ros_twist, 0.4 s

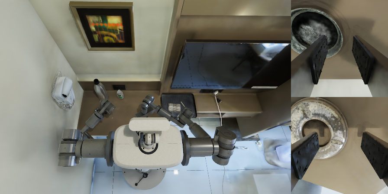R 353 6 42, 0 0 -100, 49 -87 0, 55. L 390 420 50, 1 34 -94, -100 1 -1, 31. Camera -139 33 1461, 45 -3 -89, -2 -100 2

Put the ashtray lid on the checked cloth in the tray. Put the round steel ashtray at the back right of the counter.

right_twist: {linear: {x: 0.006, y: -0.006, z: -0.054}, angular: {x: 0.00, y: 0.00, z: 0.00}}
right_gripper: {position: 0.054}
left_twist: {linear: {x: 0.001, y: 0.018, z: -0.049}, angular: {x: 0.00, y: 0.00, z: 0.00}}
left_gripper: {position: 0.031}
